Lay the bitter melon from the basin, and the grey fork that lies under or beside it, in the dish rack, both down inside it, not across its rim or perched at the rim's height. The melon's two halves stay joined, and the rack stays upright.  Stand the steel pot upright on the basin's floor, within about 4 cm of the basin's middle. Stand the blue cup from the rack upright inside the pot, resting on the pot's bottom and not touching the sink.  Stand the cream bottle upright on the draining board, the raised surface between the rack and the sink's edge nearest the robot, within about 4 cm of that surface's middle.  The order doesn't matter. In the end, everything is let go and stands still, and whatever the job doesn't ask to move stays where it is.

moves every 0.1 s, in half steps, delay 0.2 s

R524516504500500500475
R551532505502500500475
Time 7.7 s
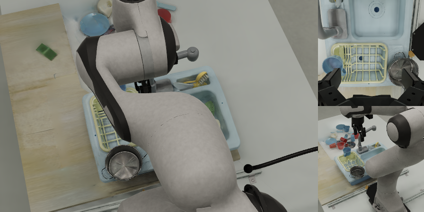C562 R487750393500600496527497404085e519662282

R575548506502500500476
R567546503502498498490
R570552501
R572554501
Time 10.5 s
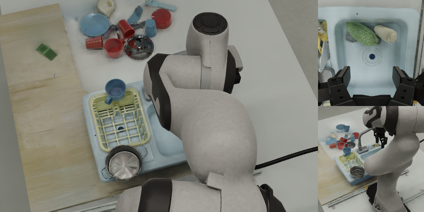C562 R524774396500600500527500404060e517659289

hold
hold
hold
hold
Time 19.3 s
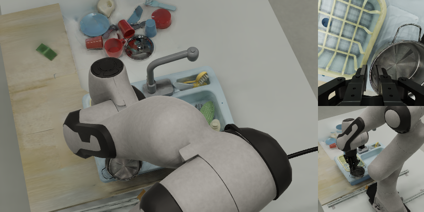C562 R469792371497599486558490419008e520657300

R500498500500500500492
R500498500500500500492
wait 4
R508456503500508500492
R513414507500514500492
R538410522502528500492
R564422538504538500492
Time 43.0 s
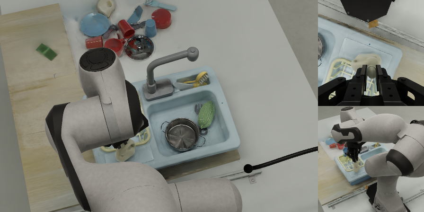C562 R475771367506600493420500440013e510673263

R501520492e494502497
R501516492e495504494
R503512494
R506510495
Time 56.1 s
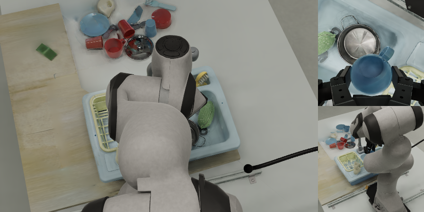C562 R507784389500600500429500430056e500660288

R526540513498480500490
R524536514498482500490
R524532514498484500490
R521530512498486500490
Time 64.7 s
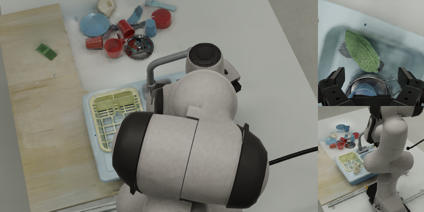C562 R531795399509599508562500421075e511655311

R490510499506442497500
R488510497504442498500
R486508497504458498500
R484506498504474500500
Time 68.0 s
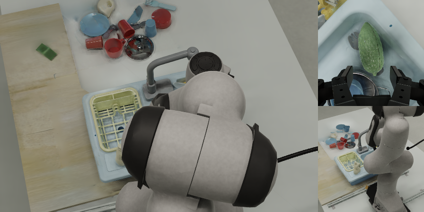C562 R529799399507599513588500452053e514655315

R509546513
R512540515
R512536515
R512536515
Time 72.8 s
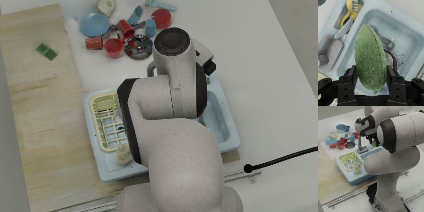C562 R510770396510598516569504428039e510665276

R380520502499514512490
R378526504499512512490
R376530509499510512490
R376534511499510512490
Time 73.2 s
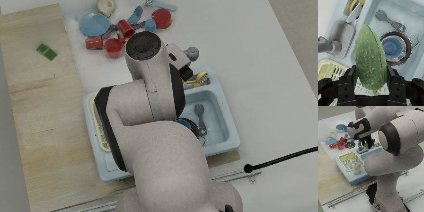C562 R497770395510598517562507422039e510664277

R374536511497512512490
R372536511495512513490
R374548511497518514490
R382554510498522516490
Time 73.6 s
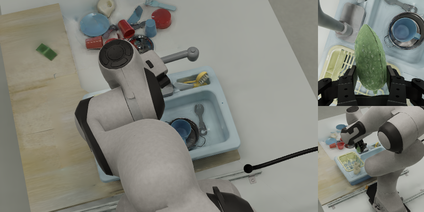C562 R482775395511598519555510417039e508661283

R394560509498524516490
R418548506493518515490
R437546509493516515490
R451542511495514515490
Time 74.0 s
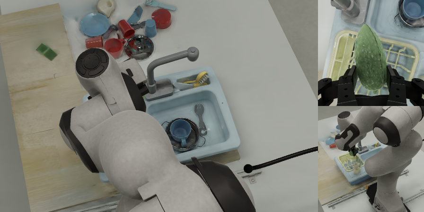C562 R472781394510597520546513412039e505659290

R459542512497514514490
R463542510497514512490
R465540508495512513490
R466536505495510511490
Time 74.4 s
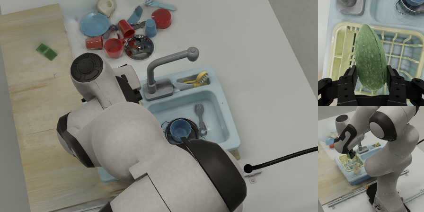C562 R470786395509598520539515409039e503657296

R468534505497508510490
R468532505497508510490
R468532505497508510490
R470528505497504508490
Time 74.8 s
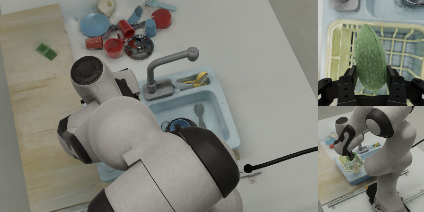C562 R469789395508598520534516407039e501656300

R472522505497502508490
R475518507497500506490
R477514506497500506490
R477512506499500506490
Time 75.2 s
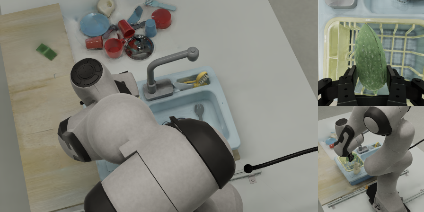C562 R468790395508598519532516407039e500656302

R475512507499498506490
R476512504497498506490
R482510504
R486506503
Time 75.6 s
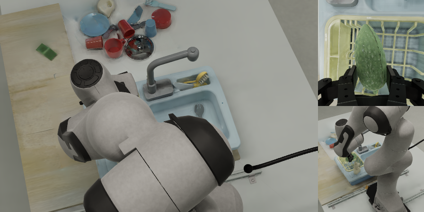C562 R466791395506598519532516407039e500656304

R492500503
R498496502
R502496502
R506496499
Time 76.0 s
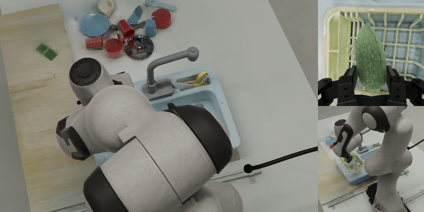C562 R464792396505598518533515407039e500656307

R506496497
R504496498
R504496498
R504496498
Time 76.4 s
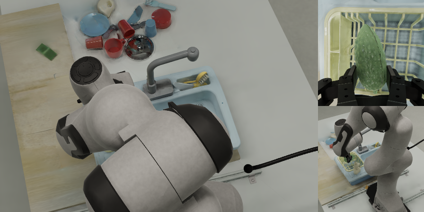C562 R465792396504598518531516406039e500656307

R504496496
R502496496
R502496496
R502496496
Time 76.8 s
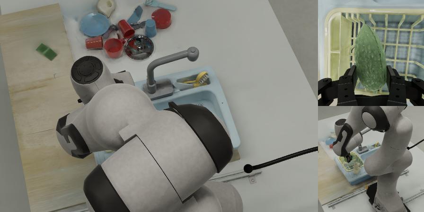C562 R465792396504598518532515407039e500656307

R504496498
R504498498
R506500495
R506500495
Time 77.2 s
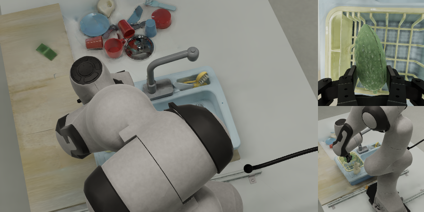C562 R464792396504598518533516407039e500656307

R504500496
hold
hold
hold
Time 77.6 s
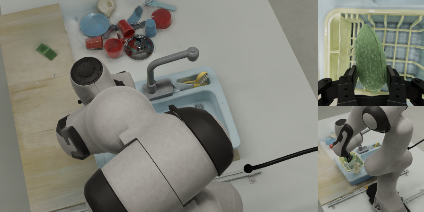C562 R465792396505598518533516407039e500656306

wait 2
R500522502
R500538502
R500550502500500498490
R498548504
R495548507
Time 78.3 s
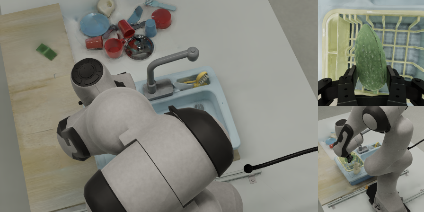C562 R466794395506598519533516407039e499656307

R489546509
R487542509498498502490
R485536508
R483532508
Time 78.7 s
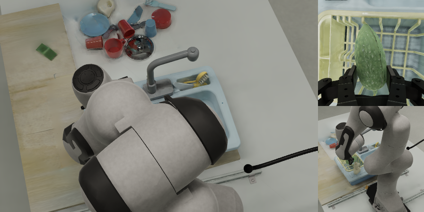C562 R468798395508598519534515407039e498656311

R483530510
R481532510
R481534510
R479530508499500506490
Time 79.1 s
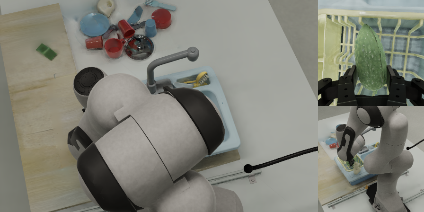C562 R468801395509598519535515407039e497656316

R477524508499500508490
R473516509499500508490
R473512509499500508490
R473510509499500508490
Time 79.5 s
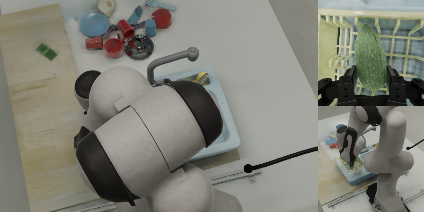C562 R469803395509598519535515407039e496656319

R473510509499500506490
R477510508499500506490
R484510506
R492508503
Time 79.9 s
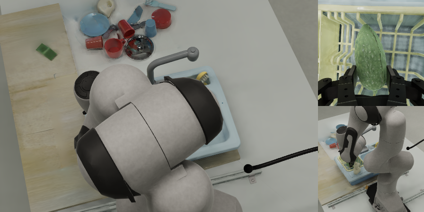C562 R467803396507598519535516408039e497656321

R498506500
hold
hold
R504496500
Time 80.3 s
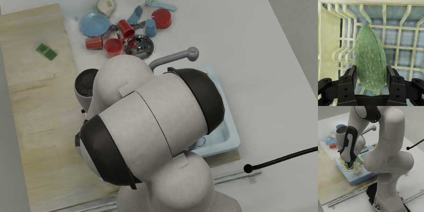C562 R465805396505598518534515407039e497656325

R504494500
R504494500
R504494500
R504494500
R504494500
R504494500
R504496500502500498514
R504496498500500498514
R504498496500500498514
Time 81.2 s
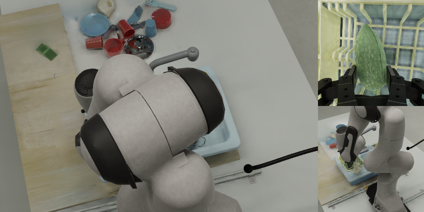C562 R465804397505598518534516407041e497656324

R504500496498502498510
R508502495
R508502495
R506502497
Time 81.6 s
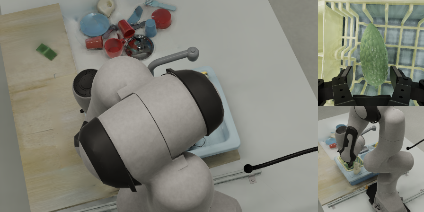C562 R465804396506598519534516407053e497656324

hold
hold
hold
hold
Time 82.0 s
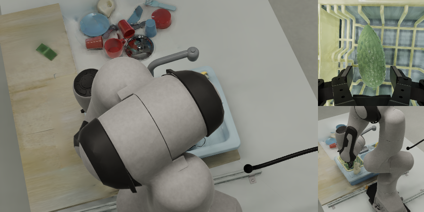C562 R466804396506598518533515407053e497656323

R498452500
R498404500
R496382500502512502500e526502339
R490372503509528505500
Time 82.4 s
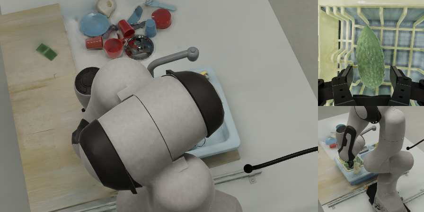C562 R467800395505599514532511406053e498656315

R512394503509542505500
R540424502505550508500
R561460502501556508500
R567488503499560508500
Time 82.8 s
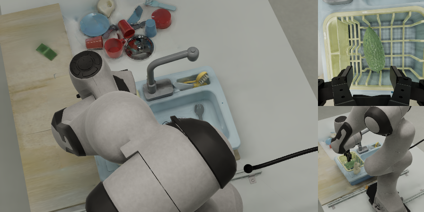C562 R466785395505599516517515403053e501657299

R574506500499560506500
R581514502498562504500
R591514503498562504500
R597512504499562506500
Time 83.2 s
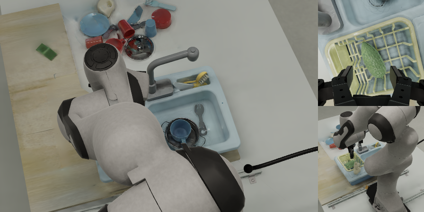C562 R475783395504599514489515402053e502658292

R599512506499562506500
R599512506499562506500
R599514508500562504500
R598518510500562504500
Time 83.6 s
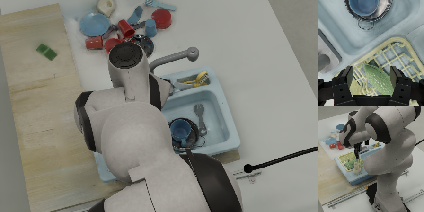C562 R488785396503599512461512409053e500658292

R600522516500560504500
R603526520500560504500
R578524518500546502500
R575532523498546502500
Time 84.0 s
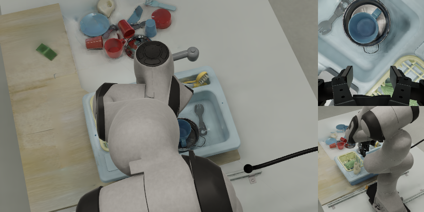C562 R502786396503599510437510423053e498658294

R575540528496548504500
R561536528496538502500
R561538530496542504500
R560536534496548504500
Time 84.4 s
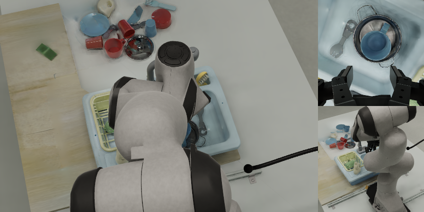C562 R512789397504599510422509438053e497657299

R546528534496538502500
R544528534496542504500
R543528532494544503500
R535526529496536502500
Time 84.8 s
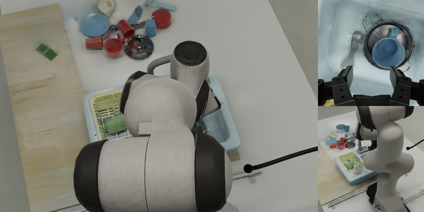C562 R520792399502600508410506457053e498656307

R535528529496532500500
R531528527496530500500
R529528527496528498500
R529526525496526498500
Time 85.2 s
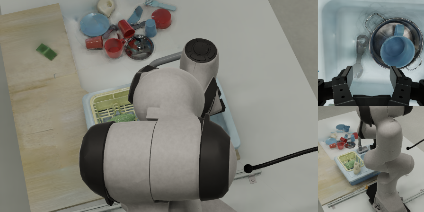C562 R523793400502600507404504471053e499655311

R525524526498522498500
R523526526498528500500
R523528524496534500500
R521528524496536500500
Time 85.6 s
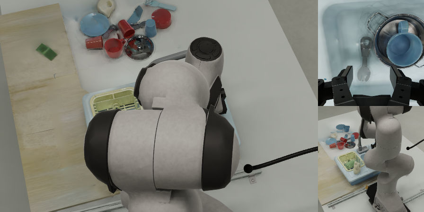C562 R526795401502600506402503482053e501655315

R516526522496526500500
R512522523498516500500
R510518521498508498500
R508516519
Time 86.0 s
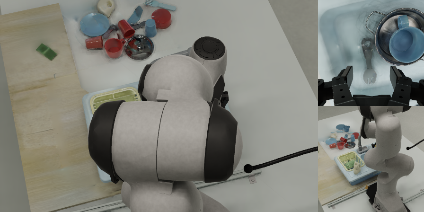C562 R528796402501600505400502496053e502655318

R508514519
R508514519
R506514517
R503514512
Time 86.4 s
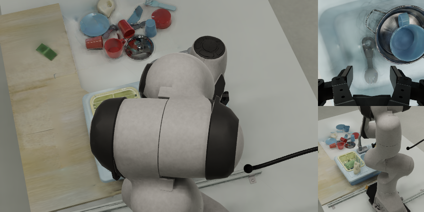C562 R528797403503600505400503497053e503655320

R501512506
R500506500
hold
R500496496
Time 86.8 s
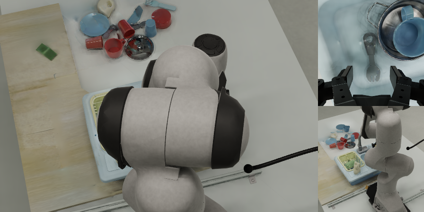C562 R529799405502600504400502498053e505655324

R500494496
R500494496
R500494496
R500494496
R500494496
R500494496
R500494496
R499496494
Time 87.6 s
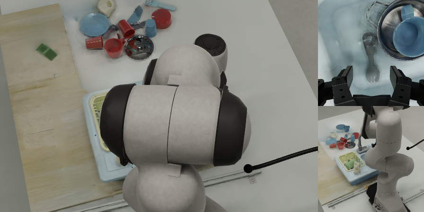C562 R529799405502600504400502498053e505655324

R499498494
R497500492
R497502494
R498502496
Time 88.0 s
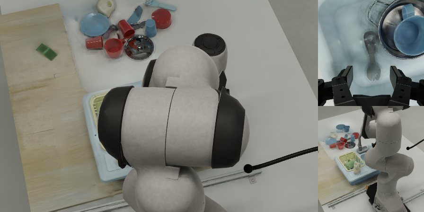C562 R529798405503600504400503498053e504655323

hold
hold
hold
hold
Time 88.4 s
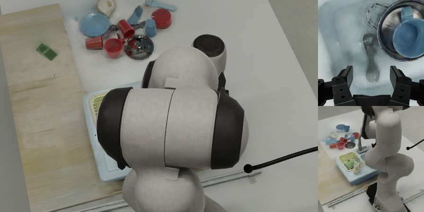C562 R529798404503600504400503498053e504655323

R500504500500500502468
R500508502500500502468
R500512502500502502469
R500516502500502502483
R500534504
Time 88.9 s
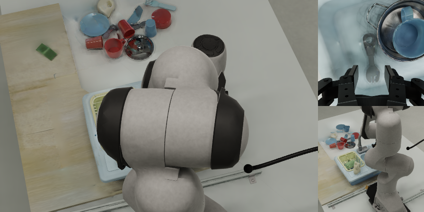C562 R529799404503600504400503498023e504655323

R501546506
R501554508
R501558508
R501556510
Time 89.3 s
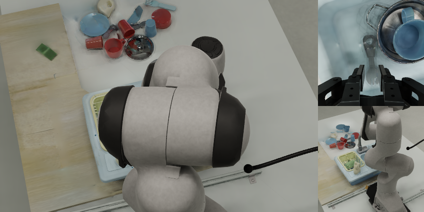C562 R529801403504600504400504498021e506655325

R501550512
R501544512
R499538514
R500536516
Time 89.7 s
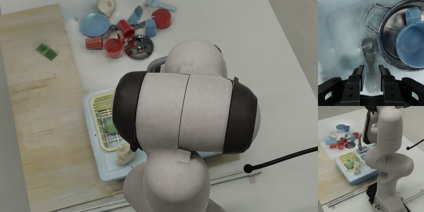C562 R529806403504600503400504498021e510656331

R500530518
R502528518
R504526518
R504522518
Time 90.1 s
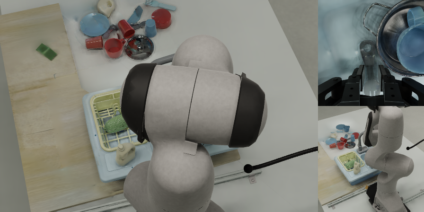C562 R528809403504600503400505498021e512657333

R506518519
R506516519
R506516519
R506516517
